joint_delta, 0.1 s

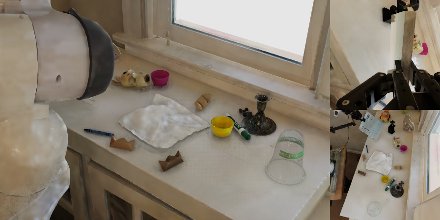R joints 67 -38 -20 -153 -71 122 -146, 407 221 172, 75 -15 -64, 49 -52 70, 15. Camera -409 -484 696, 77 33 -54, 40 -92 0

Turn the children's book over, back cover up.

R493480518455425504483485
